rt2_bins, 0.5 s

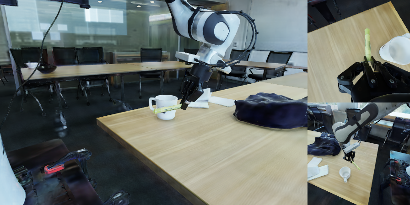R 597 92 89, -36 22 -91, 46 89 3, 18. Camera 68 -384 313, 60 74 -29, 78 -63 1

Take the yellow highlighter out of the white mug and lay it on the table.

0 124 123 100 131 143 108 255
